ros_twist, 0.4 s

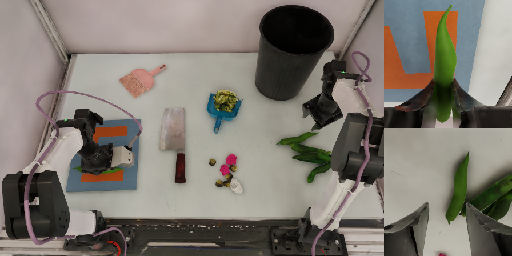R 376 -368 87, 19 -17 -97, -89 -45 -10, 46. L 203 327 65, 0 -17 -98, -100 -4 1, 14. Camera -174 6 968, 51 3 -86, 2 -100 -2

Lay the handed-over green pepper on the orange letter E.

right_twist: {linear: {x: -0.001, y: -0.007, z: -0.005}, angular: {x: -0.02, y: 0.01, z: -0.02}}
right_gripper: {position: 0.046}
left_twist: {linear: {x: -0.002, y: -0.001, z: 0.000}, angular: {x: 0.00, y: 0.00, z: -0.02}}
left_gripper: {position: 0.000}
